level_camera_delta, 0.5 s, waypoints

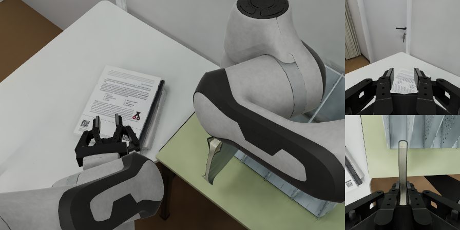R 128 683 374, 2 100 -1, 76 -2 -65, 9. L -144 720 395, -13 26 96, 99 0 14, 35. Camera 985, 0 87 50, 100 0 0

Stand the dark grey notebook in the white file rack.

R545527568499498499491 L501502502499500500500
